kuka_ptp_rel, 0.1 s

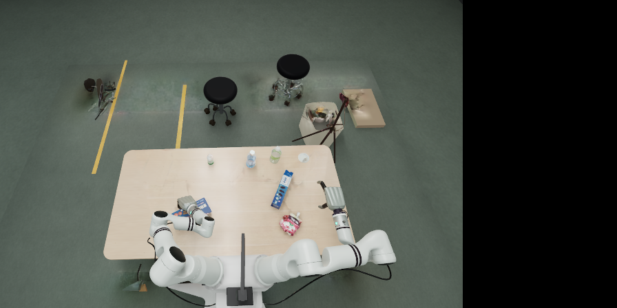R joints 5 -63 4 -91 -86 85 -1, 333 -426 277, 37 52 -77, 90 1 44, 103, tips -28 72 135, -31 167 131, -37 89 85, -45 91 64, -61 91 54. L joints -50 -107 -28 -97 -6 105 78, 322 247 92, -23 -1 -97, 88 43 -22, 104, tips -5 71 137, 5 165 135, 16 87 86, 30 90 69, 48 90 62. Camera -90 31 1440, 50 -2 -87, -2 -100 0

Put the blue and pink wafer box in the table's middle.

L: PTP_REL {A1 0.06, A2 -0.52, A3 0.32, A4 -0.10, A5 0.23, A6 0.55, A7 -0.34}
